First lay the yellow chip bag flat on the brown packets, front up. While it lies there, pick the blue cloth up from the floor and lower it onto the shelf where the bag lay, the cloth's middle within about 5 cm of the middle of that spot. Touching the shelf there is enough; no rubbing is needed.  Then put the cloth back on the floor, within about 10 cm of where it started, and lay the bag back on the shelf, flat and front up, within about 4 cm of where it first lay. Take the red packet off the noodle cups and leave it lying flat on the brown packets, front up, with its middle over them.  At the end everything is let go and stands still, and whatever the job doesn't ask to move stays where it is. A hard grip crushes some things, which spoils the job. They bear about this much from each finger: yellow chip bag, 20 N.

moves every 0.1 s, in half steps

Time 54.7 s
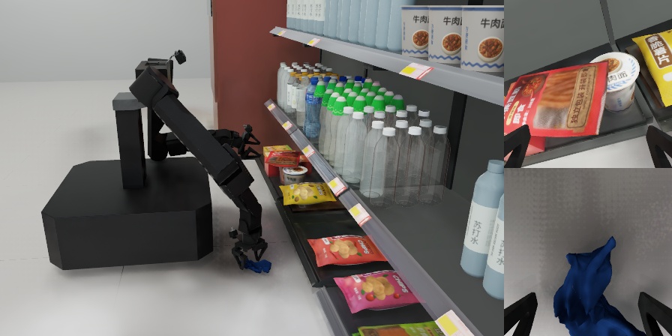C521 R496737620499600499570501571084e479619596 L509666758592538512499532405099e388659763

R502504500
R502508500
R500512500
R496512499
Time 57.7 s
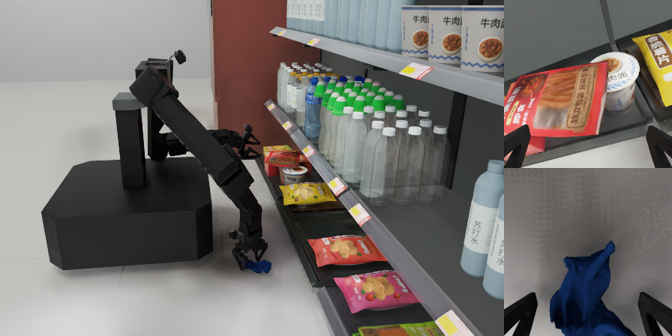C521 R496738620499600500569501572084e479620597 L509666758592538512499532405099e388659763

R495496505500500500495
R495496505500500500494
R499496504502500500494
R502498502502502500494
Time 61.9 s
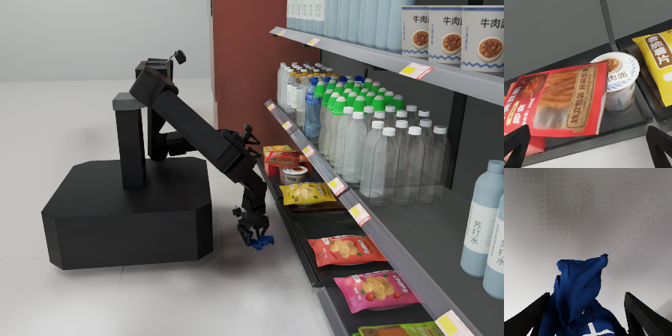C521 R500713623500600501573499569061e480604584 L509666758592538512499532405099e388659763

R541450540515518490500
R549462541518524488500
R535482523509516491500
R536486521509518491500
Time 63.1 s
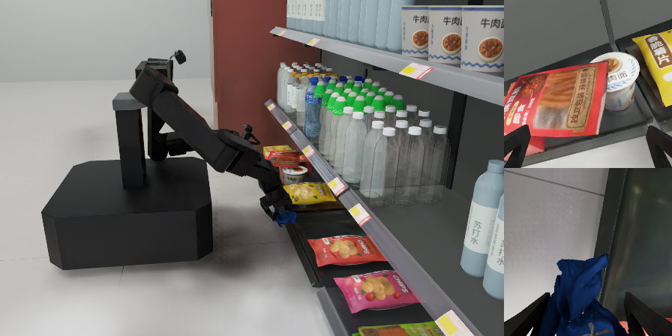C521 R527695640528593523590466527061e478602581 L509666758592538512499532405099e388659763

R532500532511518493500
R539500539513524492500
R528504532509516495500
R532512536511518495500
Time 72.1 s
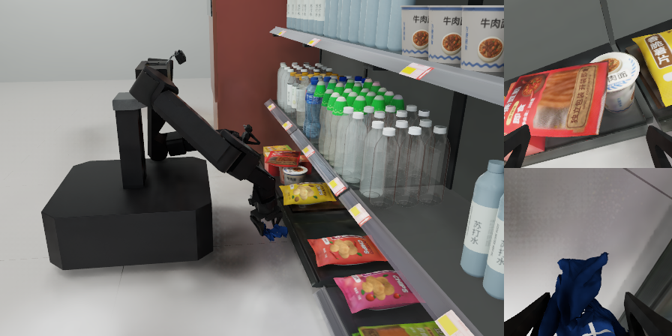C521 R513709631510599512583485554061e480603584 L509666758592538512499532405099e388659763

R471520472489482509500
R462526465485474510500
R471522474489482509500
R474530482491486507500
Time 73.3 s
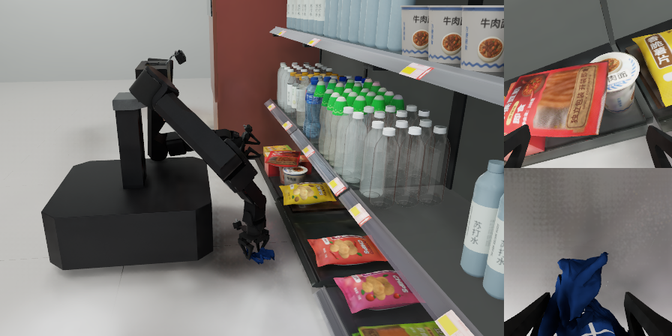C521 R500730624499600500570500571061e481614594 L509666758592538512499532405099e388659763

R494530503
R496522503
R496520503
R497520504
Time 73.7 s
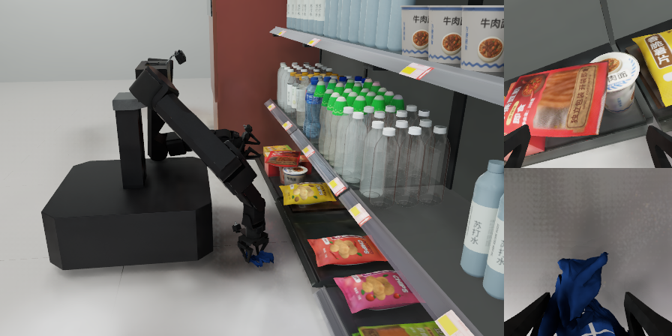C521 R499733624499600500571500571061e481617596 L509666758592538512499532405099e388659763

R496522503
R494522503
R496518503
R498512502
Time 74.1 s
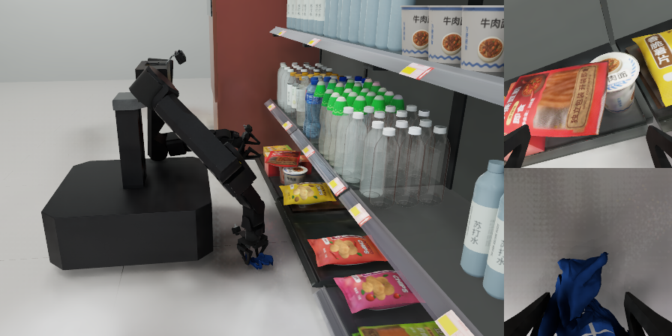C521 R499736624499600500571501571061e481618598 L509666758592538512499532405099e388659763

R499508504
R497508504
R497508504
R497508504
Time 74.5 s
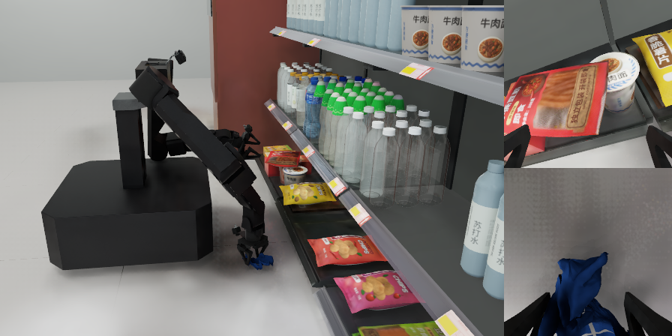C521 R499736624499600500571501571061e481619598 L509666758592538512499532405099e388659763

R497506504
hold
hold
hold
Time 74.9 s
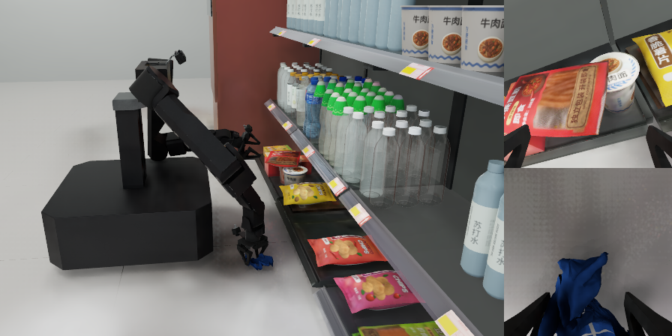C521 R499737625499600500570501571061e481619599 L509666758592538512499532405099e388659763

hold
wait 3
R500492500500498500514
R500486500500498500510
R502454500502500500516
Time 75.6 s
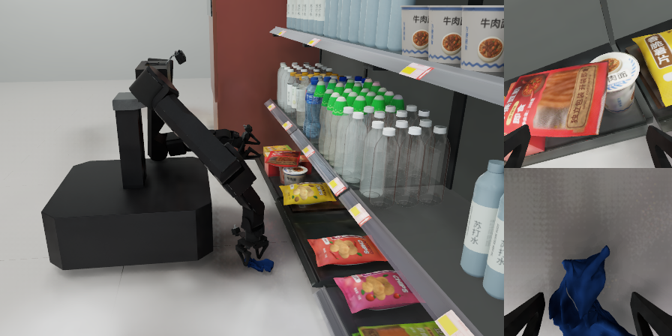C521 R498736624498600499570502572073e481618598 L509666758592538512499532405099e388659763

R502424502502500500510
R516398514507504493511
R527392528510506487506
R526404564516510482500
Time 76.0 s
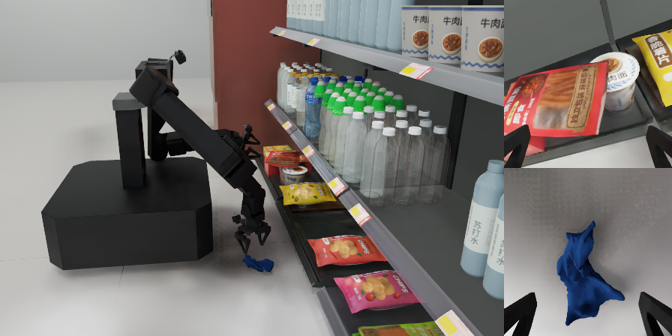C521 R500721626504600499572498569085e481610590 L509666758592538512499532405099e388659763

R531416585521512475500
R536424595524514471500
R532428591522516473500
R527432584522516473500
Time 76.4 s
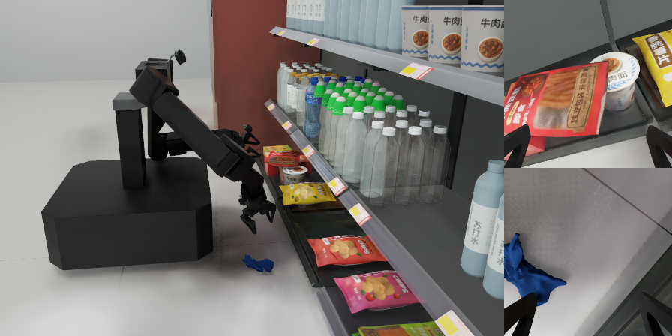C521 R510708643527596509576473559085e480609587 L509666758592538512499532405099e388659763

R523436588521516475500
R522436592521516475500
R526434596522514473500
R513448605521510477500
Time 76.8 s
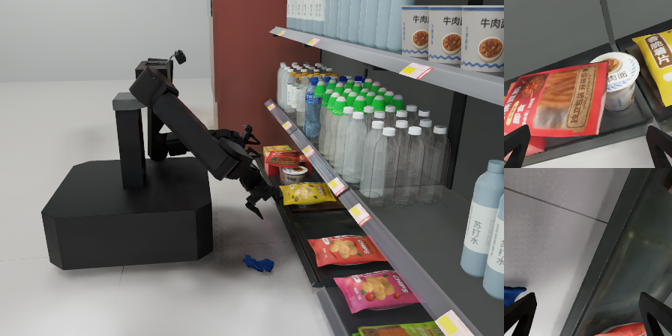C521 R518697657548587514575451545085e479612588 L509666758592538512499532405099e388659763

R505462598519508480500
R501472583514506484500
R502478579512506483500
R505480583514508482500
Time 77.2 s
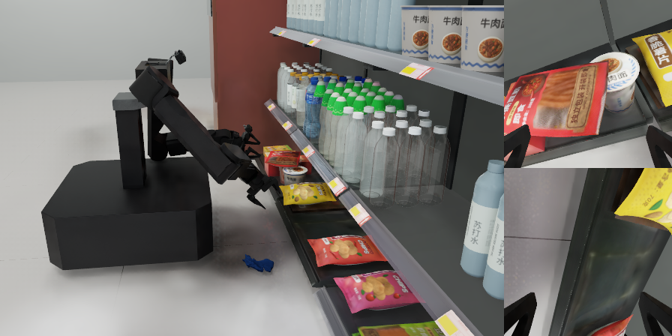C521 R520693673561577518570437535085e479619596 L509666758592538512499532405099e388659763

R499486587514508484500
R497494554507504491500
R506496543505508491500
R518492549508514483500
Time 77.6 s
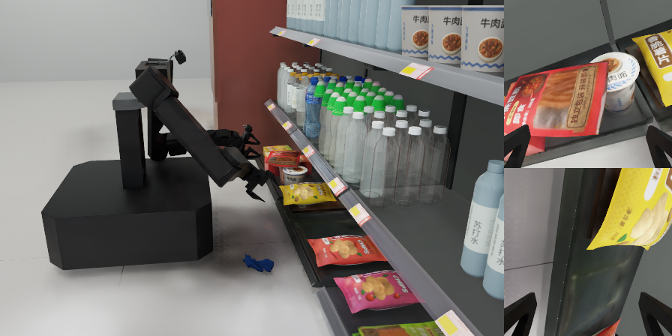C521 R520691686569569519564428528085e480625605 L509666758592538512499532405099e388659763

R511496572510512483500
R496498558507504493500e504520549
R506496547507506491505
R515494536506512487505
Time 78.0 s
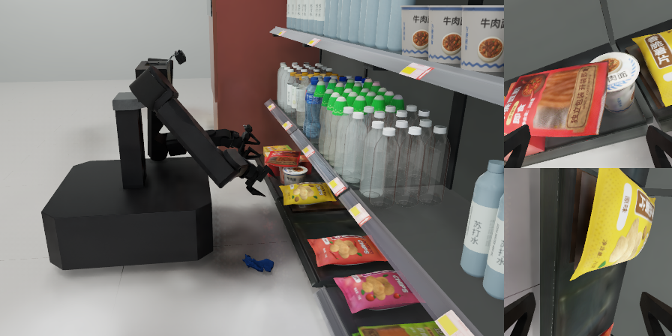C521 R521690698577561520558421520088e479630615 L509666758592538512499532405099e388659763

R515498542504510486500
R499498554507506491500
R502500529503506494500
R508502513501506496500
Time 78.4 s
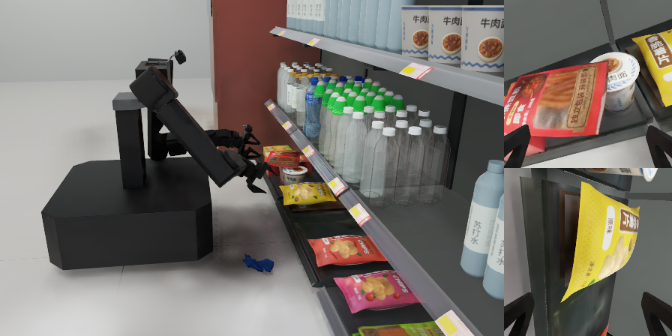C521 R521689706581555519554417515089e478634624 L509666758592538512499532405099e388659763

R509500511501506494500
R506500517503504496500
R502500518502502498500
R505498511503504496500
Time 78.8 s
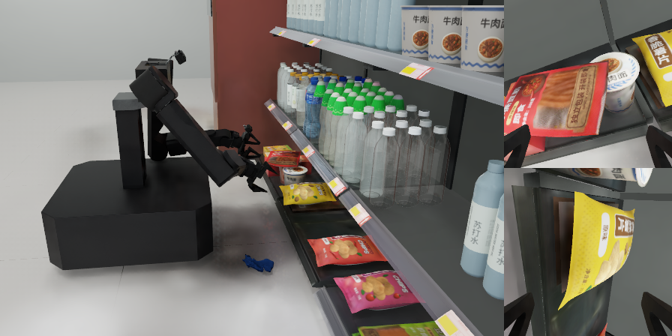C521 R522689710583553518551415512089e478635627 L509666758592538512499532405099e388659763

R507498511503504496500
R502502512502504498500
R503498510
R504498503
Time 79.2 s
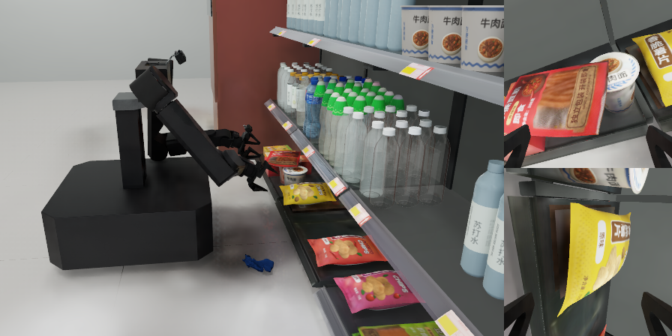C521 R522689712584551518550414511089e478636630 L509666758592538512499532405099e388659763

R506498497
R507498495
R504498497
R504496497
R504498497
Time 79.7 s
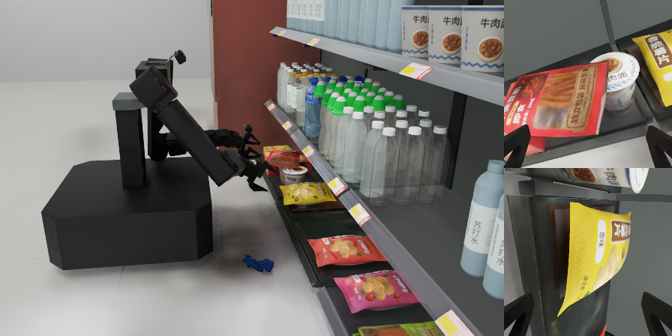C521 R522689712584551517550414511089e478636630 L509666758592538512499532405099e388659763

R504498499
hold
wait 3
R516504500
R532508500500500498500
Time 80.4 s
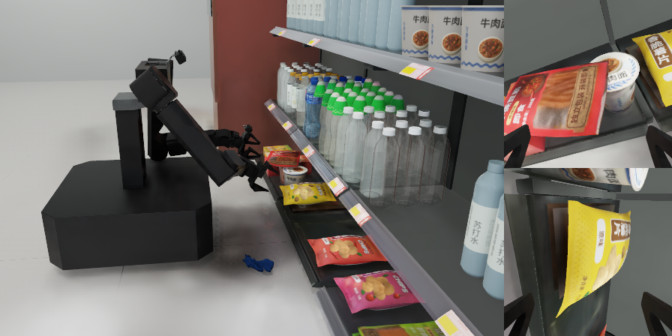C521 R524690712584551517550414510089e478635631 L509666758592538512499532405099e388659763

R557512499498498498500
R571512499
R577506496498502498495
R567506497498502498495
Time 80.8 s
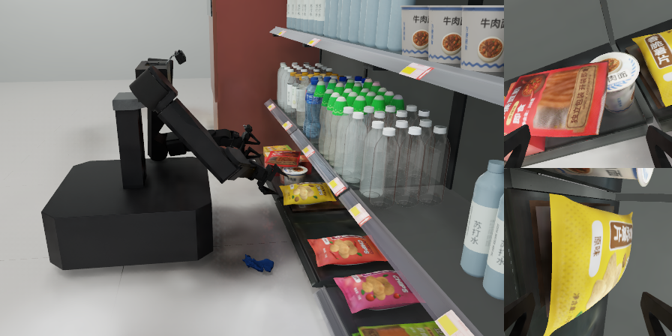C521 R535693712584551519549414512087e479634634 L509666758592538512499532405099e388659763

R538506499
R530508500
R532508504
R528502502
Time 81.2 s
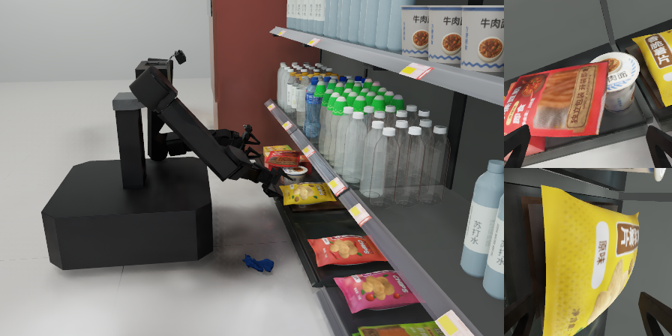C521 R539697712584551518549414513085e480633638 L509666758592538512499532405099e388659763

R528498500
R528498502
R526500501
R524498503
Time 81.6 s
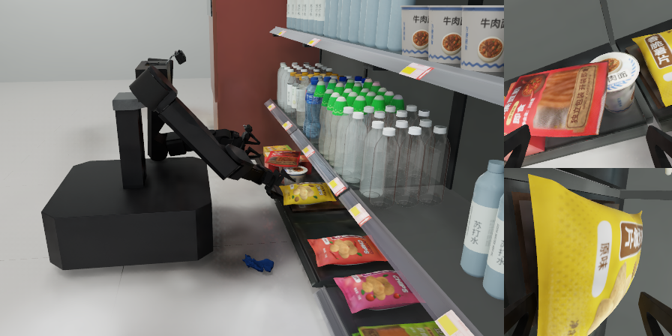C521 R542699712584551518549414513085e480633640 L509666758592538512499532405099e388659763

R518494502
R520494503502500498495
R520494505502500498495
R522496503
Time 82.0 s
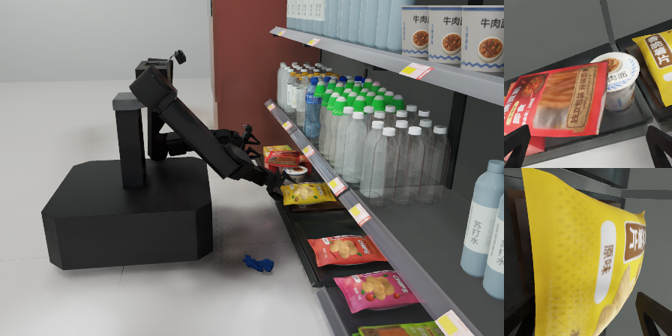C521 R544700712584551518549414513080e480633642 L509666758592538512499532405099e388659763

R518492504
R514490502
R512488502
R510488503
R510488503
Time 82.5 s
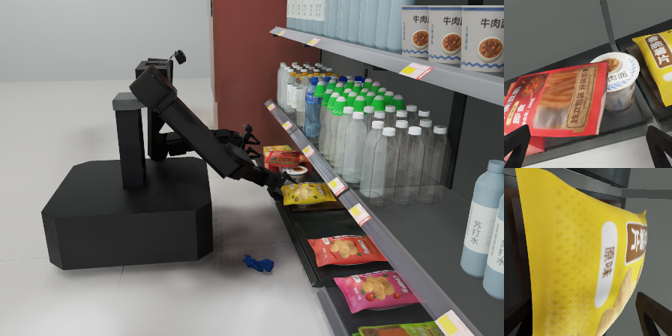C521 R545700712584551518549414513080e480633643 L509666758592538512499532405099e388659763

R510488503
R508490503
R504494503
hold
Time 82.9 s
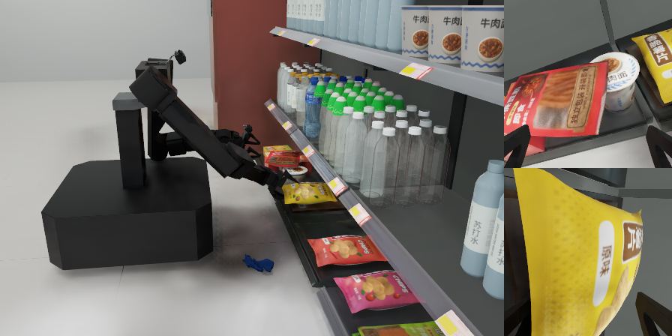C521 R546699712584550518549414512080e481632643 L509666758592538512499532405099e388659763

hold
R506502501
R512506502
R514508498
